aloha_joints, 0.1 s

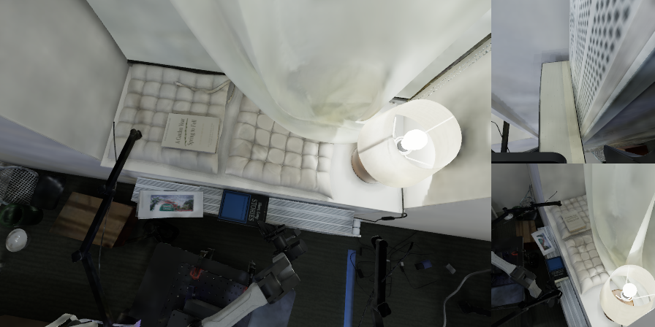R joints -39 191 107 24 -80 33, 397 -98 -190, 68 72 -15, -14 -7 -99, 74. Camera 364 -45 1046, 22 8 -97, 33 -95 0
[-0.674, 3.337, 1.867, 0.426, -1.401, 0.584, 1.00]

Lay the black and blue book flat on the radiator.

[-0.708, 3.276, 1.879, 0.229, -1.402, 0.461, 1.00]
